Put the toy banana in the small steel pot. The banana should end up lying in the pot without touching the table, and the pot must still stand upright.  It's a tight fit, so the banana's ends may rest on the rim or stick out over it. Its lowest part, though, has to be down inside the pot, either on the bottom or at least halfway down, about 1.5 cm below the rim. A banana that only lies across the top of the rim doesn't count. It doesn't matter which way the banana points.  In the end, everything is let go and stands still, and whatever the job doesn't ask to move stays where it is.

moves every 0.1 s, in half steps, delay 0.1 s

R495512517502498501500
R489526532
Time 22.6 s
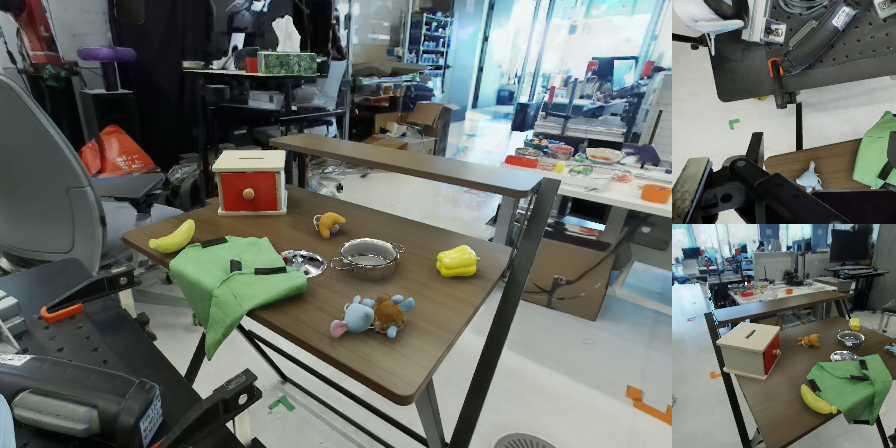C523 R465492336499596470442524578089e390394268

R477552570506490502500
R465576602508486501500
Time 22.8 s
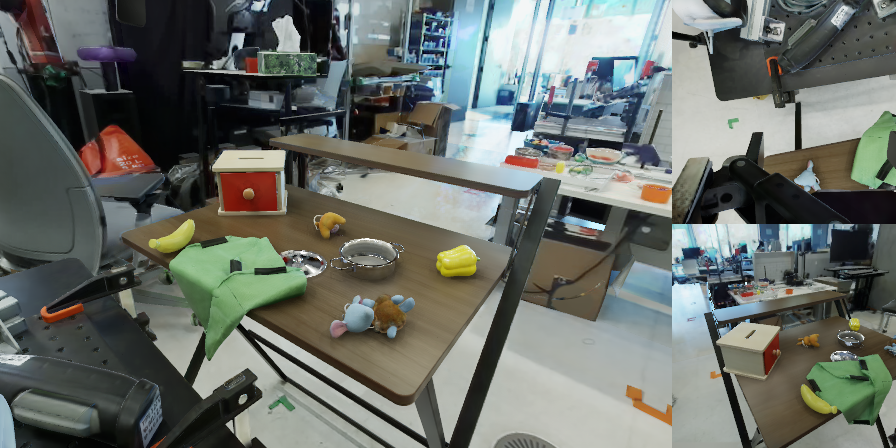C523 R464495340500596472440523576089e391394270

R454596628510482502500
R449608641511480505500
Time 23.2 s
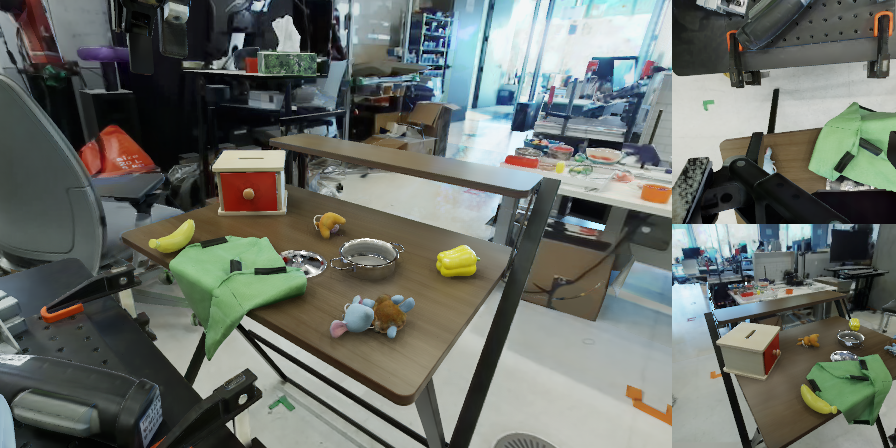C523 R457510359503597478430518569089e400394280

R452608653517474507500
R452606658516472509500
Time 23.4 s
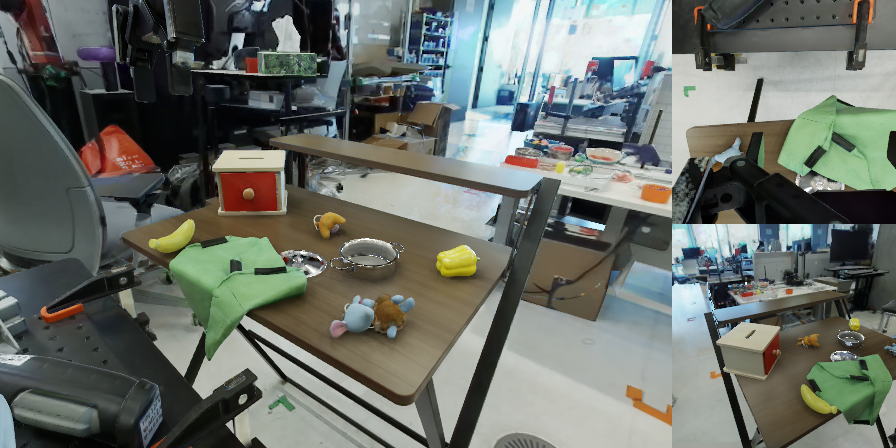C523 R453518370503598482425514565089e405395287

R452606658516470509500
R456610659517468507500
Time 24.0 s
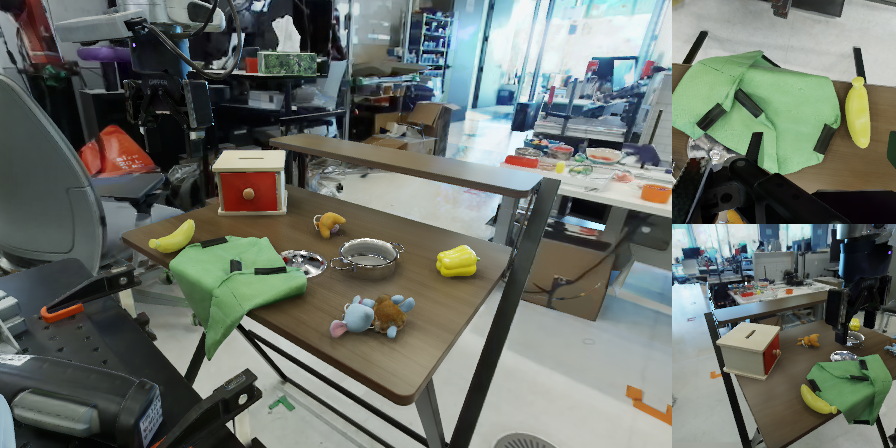C523 R442542400501600494412504548089e420405311

R476624614510476502500
R482618594510480502500
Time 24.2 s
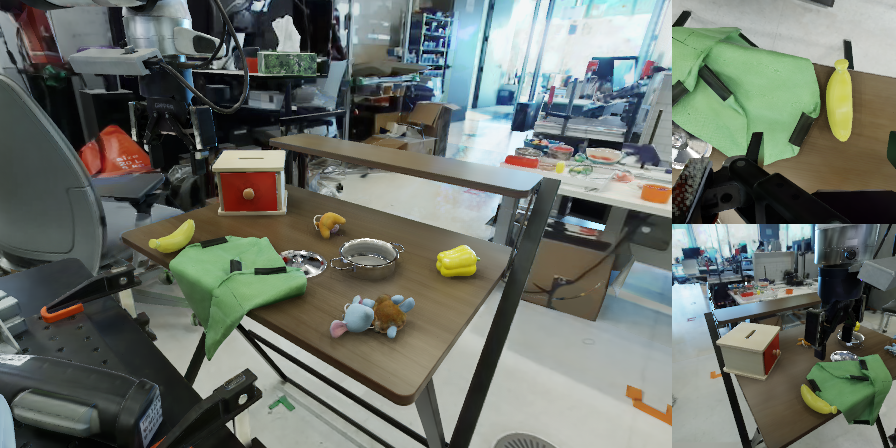C523 R439551408500600497410501543089e424411319

R494594565506488501500
R504572543504492500500
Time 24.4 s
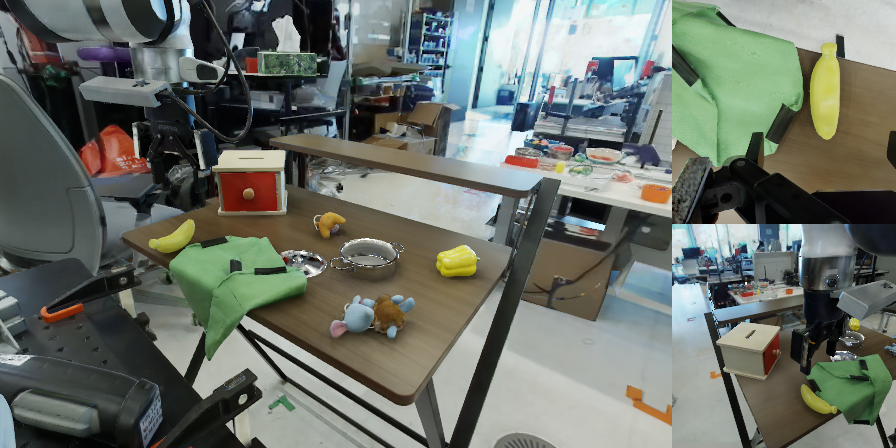C523 R437559412498600498408499540089e427416324

R512540527
R514518519
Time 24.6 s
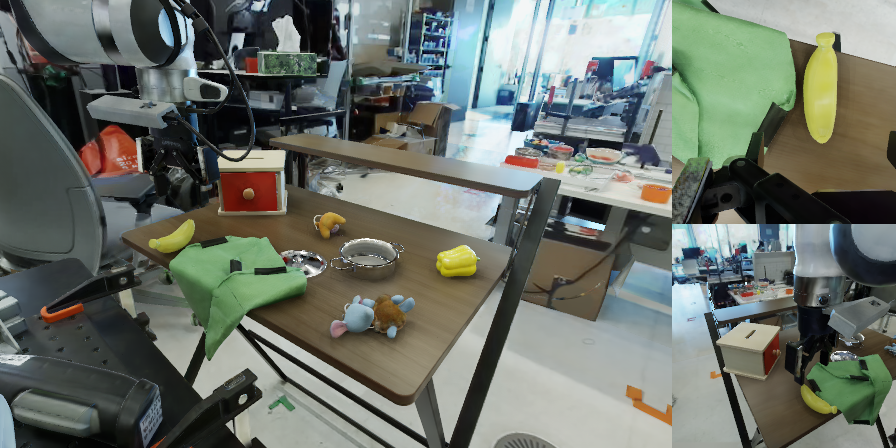C523 R437562413498600499408498540089e429419326

R512502514502498494500
R511498511502498494500
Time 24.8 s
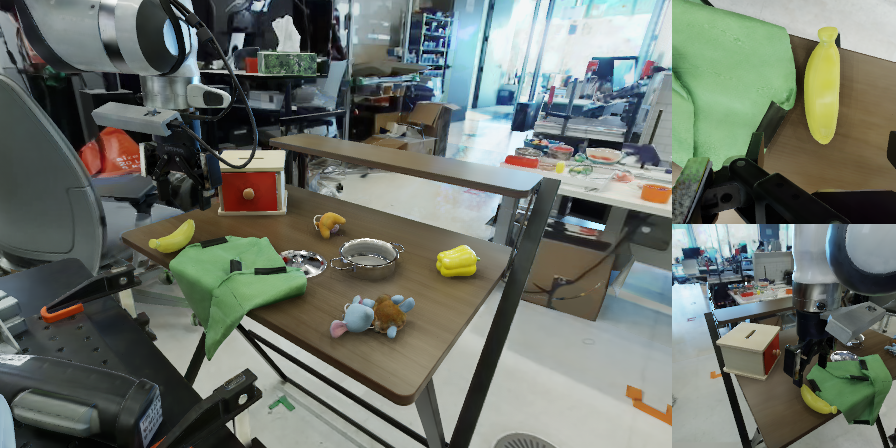C523 R437562414498600499408498540089e429419327

R509498508501498494500
R508498506
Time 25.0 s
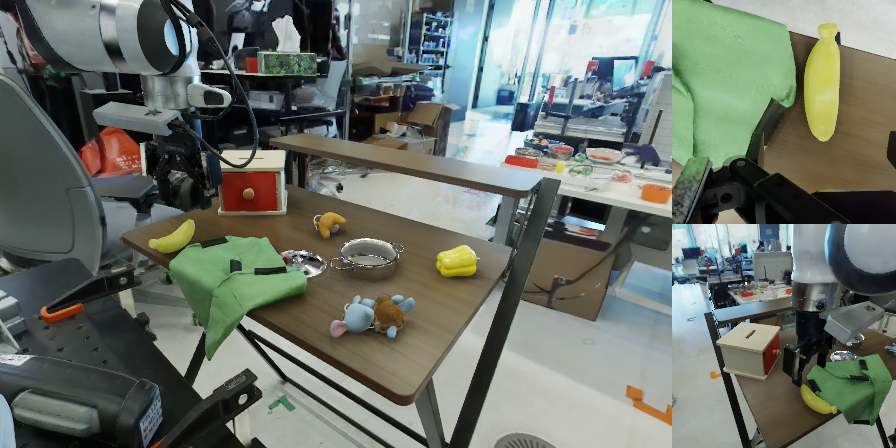C523 R438562414498600499408499539089e429419327

R507498505
R503498503
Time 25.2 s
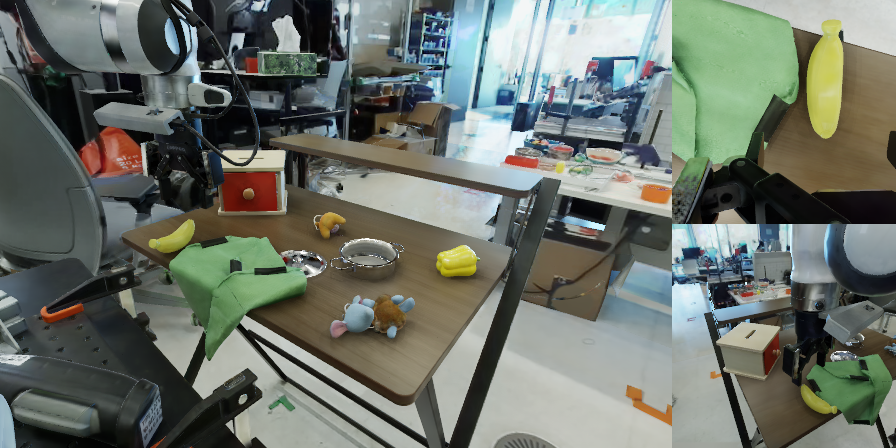C523 R438562414500600499408500538089e428419327

hold
hold
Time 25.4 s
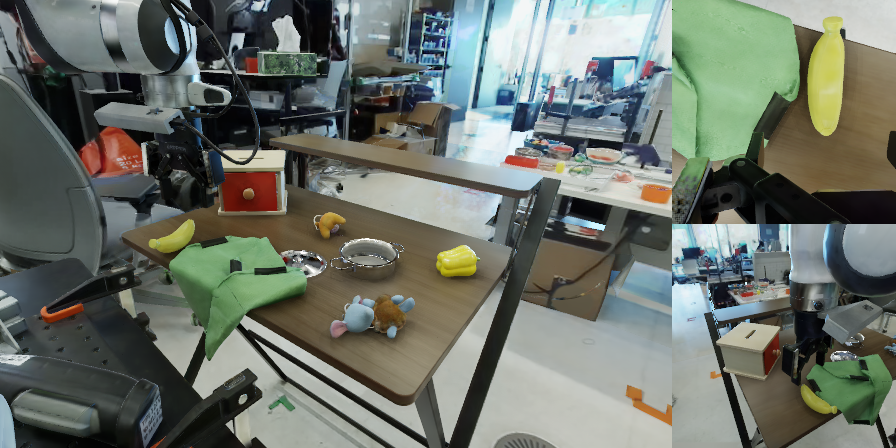C523 R438562415500600499408500538089e428419327

hold
hold
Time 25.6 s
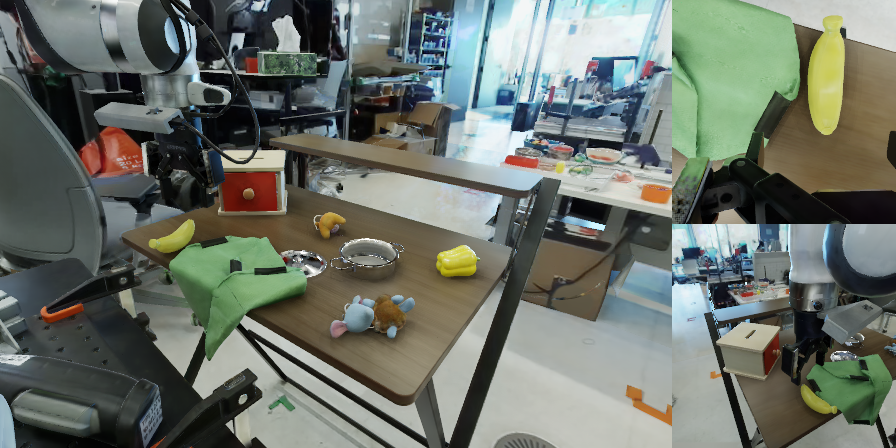C523 R439562415500600499408501539089e428419327

R486502481500500500475
R473504462500498500475
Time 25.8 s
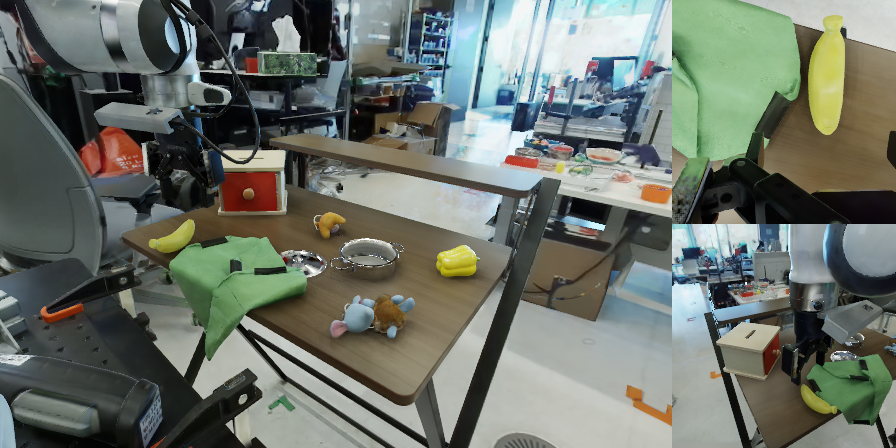C523 R439562415500600499408501539085e428419327

R466526453499498502461
R464544448500498500472
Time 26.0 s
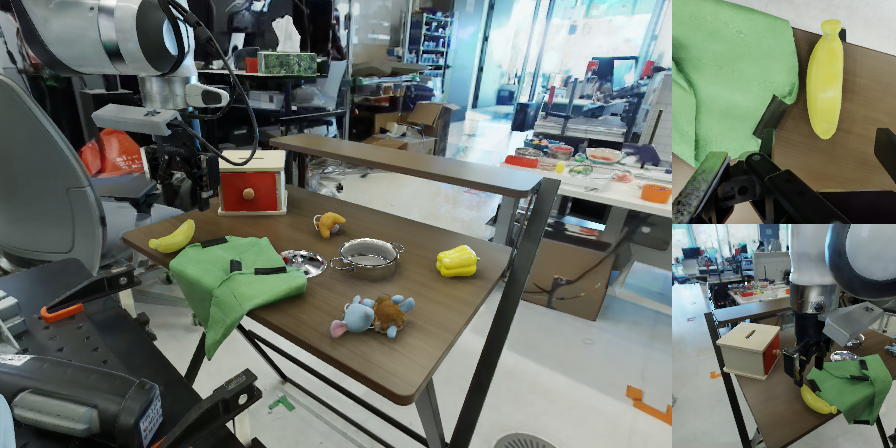C523 R436565412500600499408501538059e427419328

R473554456500498500482
R483560469502498501492
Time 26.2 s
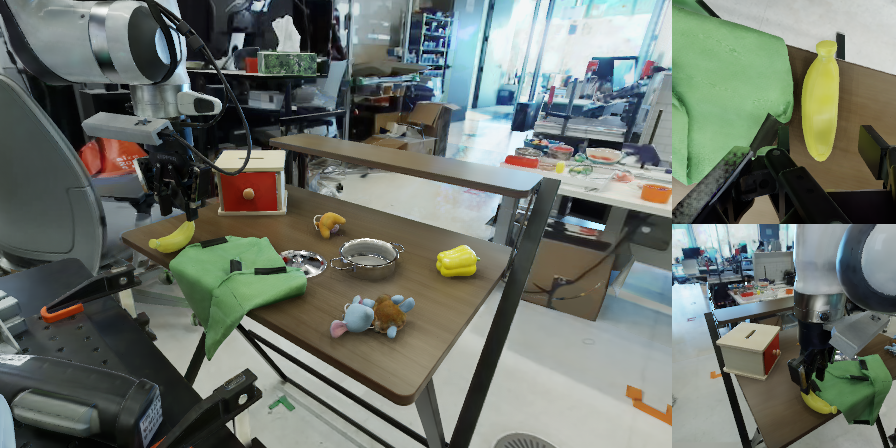C523 R434568409501600499407501538046e427420328

R490558483
R495554491
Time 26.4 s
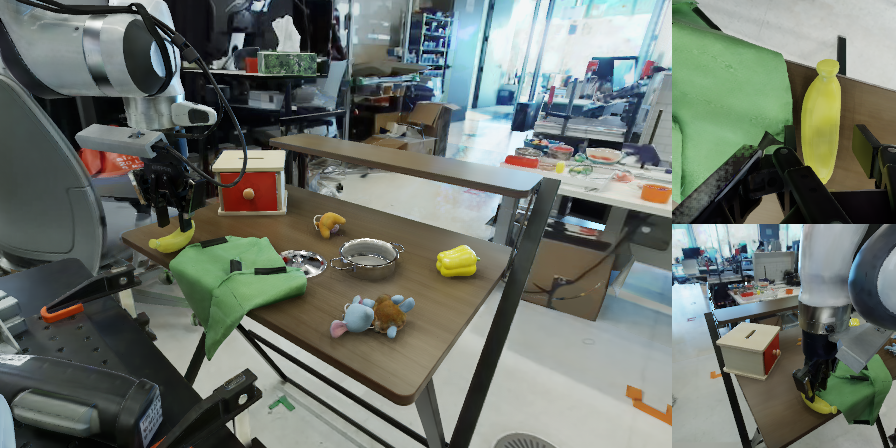C523 R433572408500600499407501537046e428422330

R497544497
R496534498
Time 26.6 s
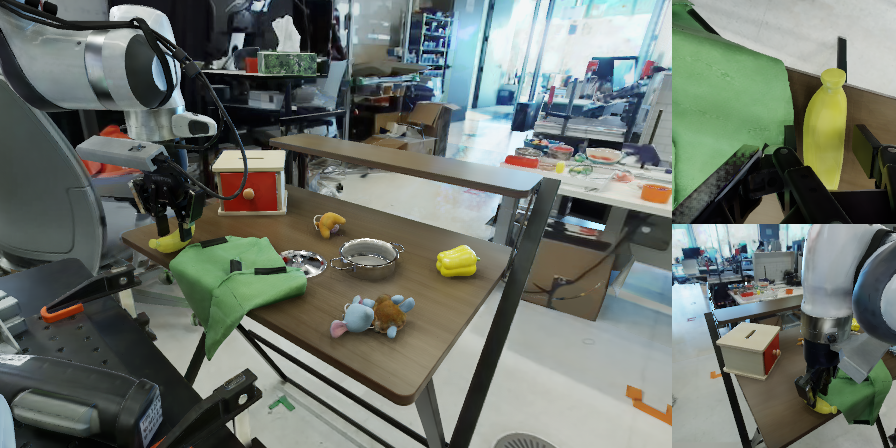C523 R433575407500600499407500537046e428423331

R497520503
R498510506
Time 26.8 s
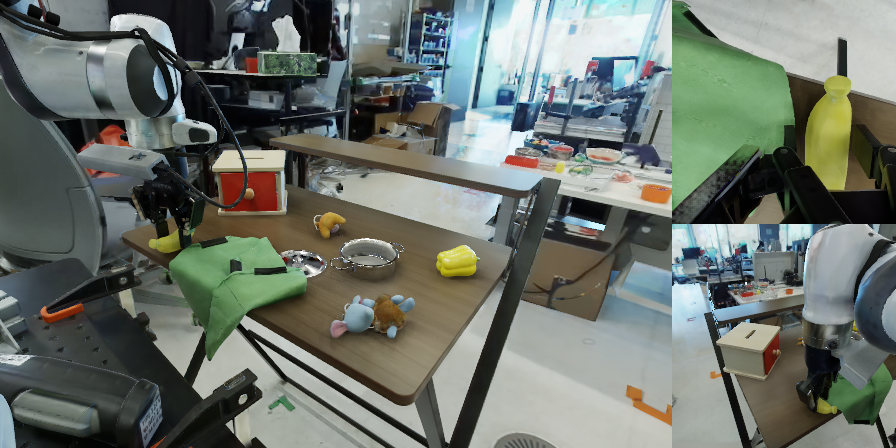C523 R433577407500600499407500537046e428424332

R499504506
R500504504
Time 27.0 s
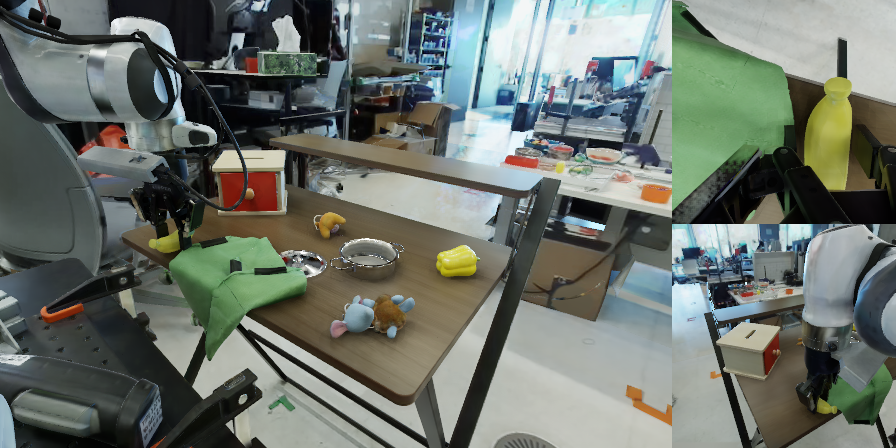C523 R433577407500600499407500537046e428424332

R498504504500502500460
R499506502500502500460
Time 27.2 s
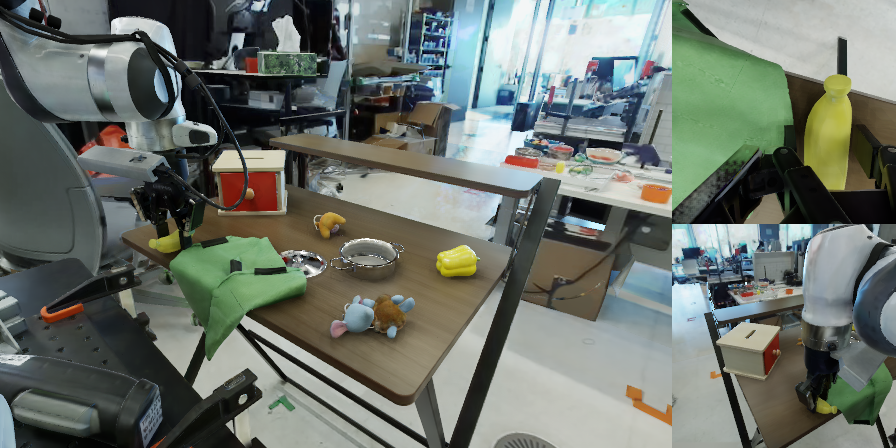C523 R433577407500600499407500538037e428424332

R499506502500500500460
R499506502500500500468
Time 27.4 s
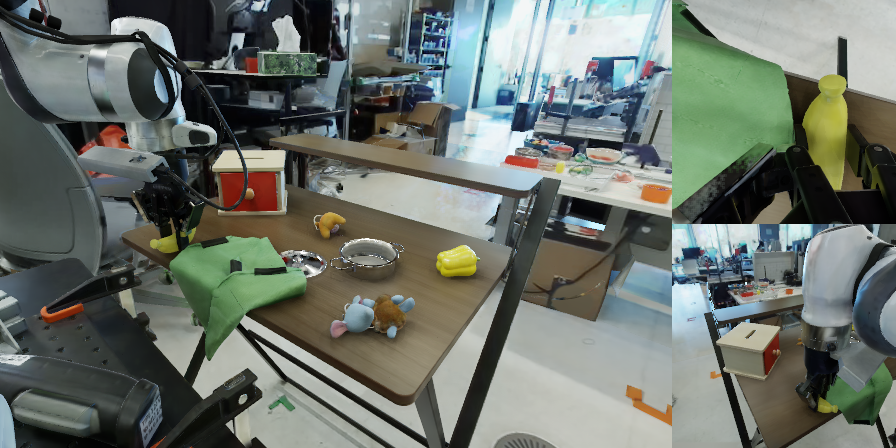C523 R433577407500600500407500538029e428424332

R500506500500500500472
R498506499500500500472
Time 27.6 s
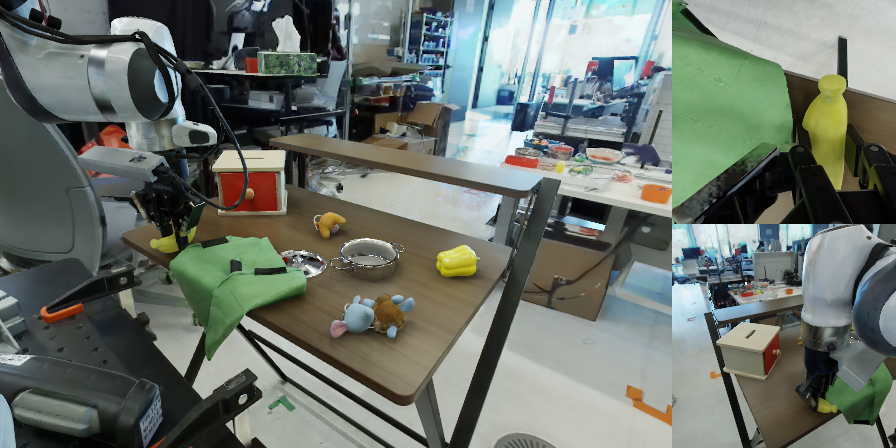C523 R433577407500600500407500538028e428424332

R498484499500500500472
R498460499
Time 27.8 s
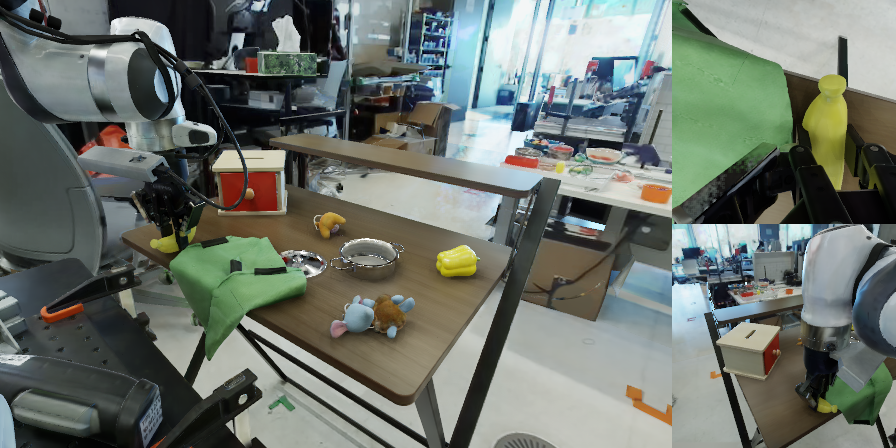C523 R433577407500600500407500538028e428424332

R519420495
R539382490
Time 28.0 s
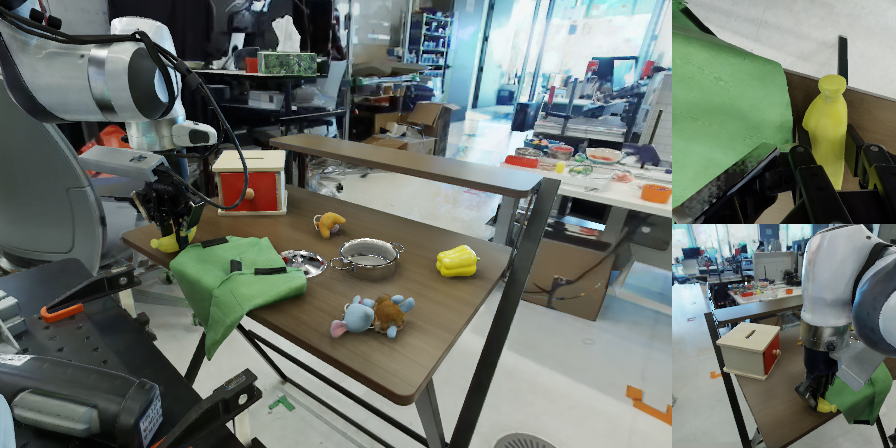C523 R435575409501600501408501538028e428423331

R589374475
R630380460
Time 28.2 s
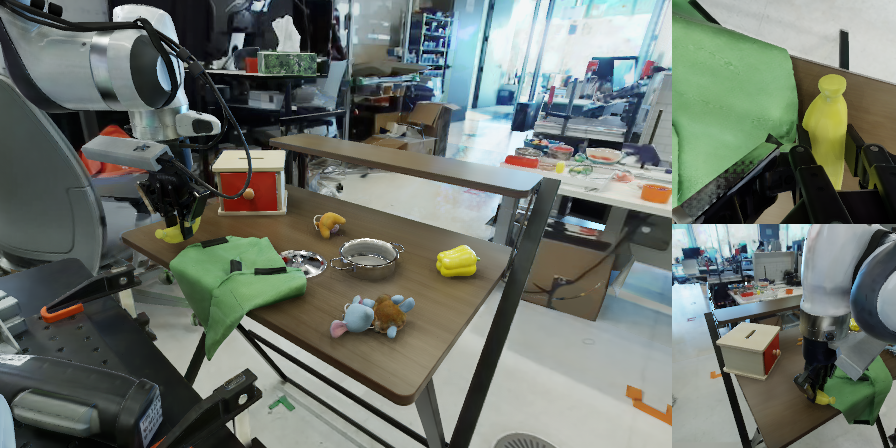C523 R441567409502600501408501539028e429419327

R660408446496498505490
R668434441496498505490
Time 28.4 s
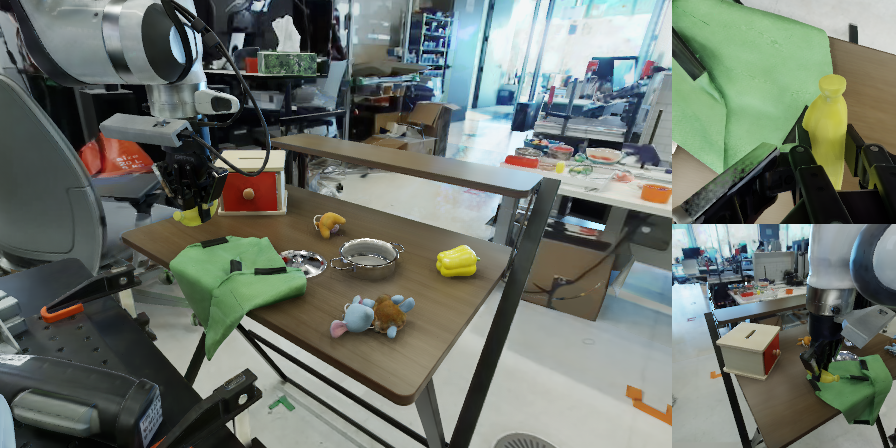C523 R451562407503600501408502539028e431417323

R667456445497496507490
R661468453497496507490
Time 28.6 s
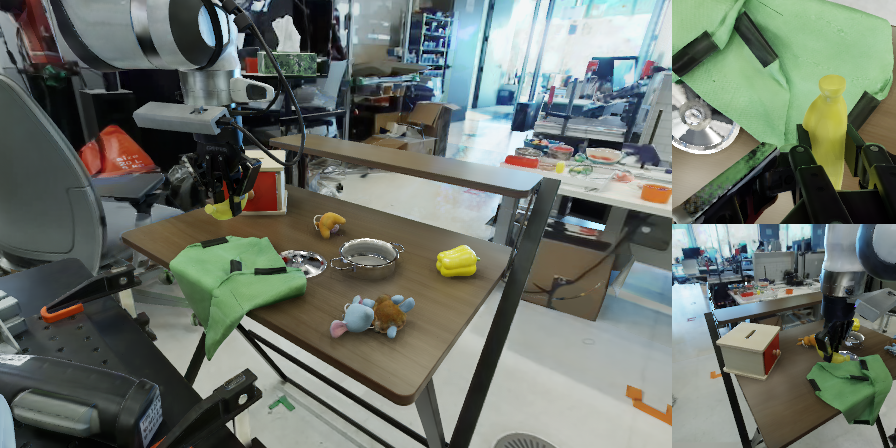C523 R469558402503600501408503540028e436416318

R661476460497496507490
R662486467497496507490
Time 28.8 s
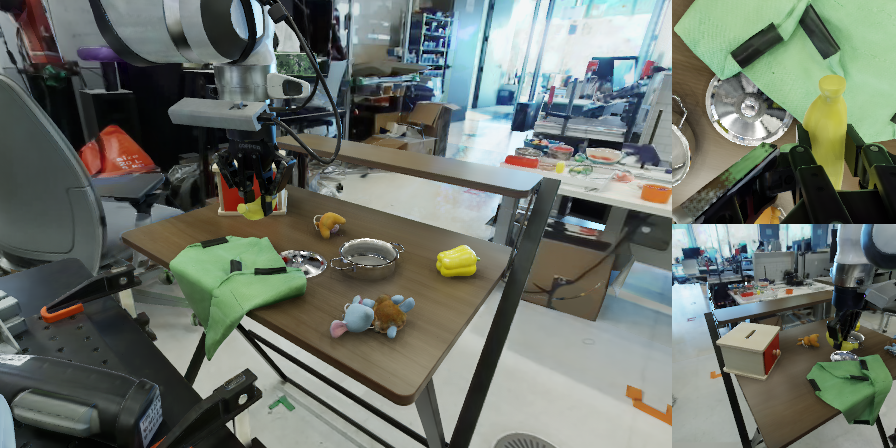C523 R483556398504600500408503540028e440417316

R660502471499496508490
R661514475499496508490
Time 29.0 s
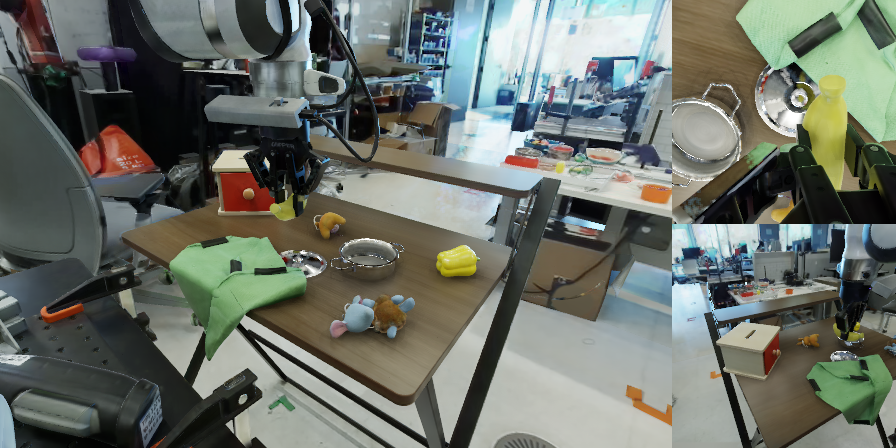C523 R493556396504600500408504540028e443419315

R639524481501496509490
R621532486501496509490
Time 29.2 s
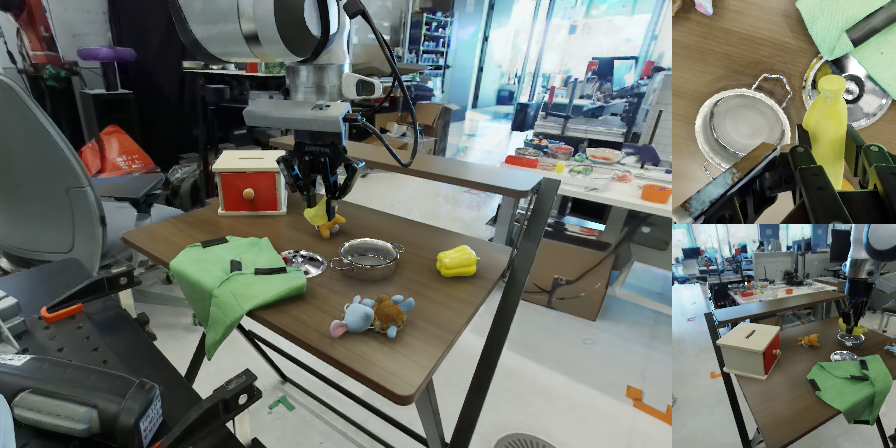C523 R507559393504600499408504540028e449424315

R582532496501496509490
R554530501501496509490
